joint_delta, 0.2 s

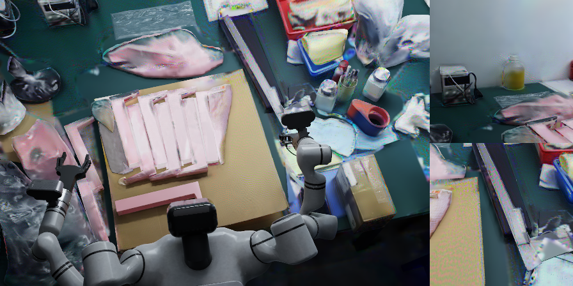R joints 20 108 -58 -111 -154 -99 172, 422 -363 202, 60 -3 -80, -2 -100 2, 51. L joints 12 -120 57 102 100 57 -121, 424 333 246, 93 -24 -28, -25 -97 -1, 66. Camera -353 13 1809, 44 -7 -90, -15 -99 0

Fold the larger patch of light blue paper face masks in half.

R555482466575425469553499
